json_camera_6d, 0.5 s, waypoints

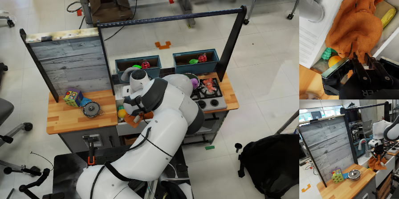R -54 59 1441, -1 51 86, 68 64 -37, 25. Camera 1271, 0 -54 -84
{"arm": {"position": [-0.054, 0.059, 1.441], "rotation": [0.736, -0.581, 0.348, 0.677, 0.637, -0.369], "gripper": 0.025}}

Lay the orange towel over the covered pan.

{"arm": {"position": [-0.059, 0.033, 1.375], "rotation": [0.737, -0.570, 0.365, 0.676, 0.618, -0.401], "gripper": 0.000}}
